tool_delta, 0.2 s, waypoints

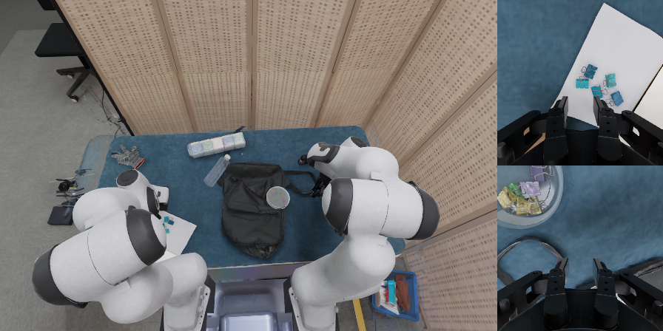R 295 1062 493, -29 94 -14, -33 -24 -91, 32. L -389 1063 396, 0 100 1, 5 1 -100, 34. Camera 1160, 0 86 51, 100 0 0

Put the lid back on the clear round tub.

R497503500496494508500 L516498479499500501499
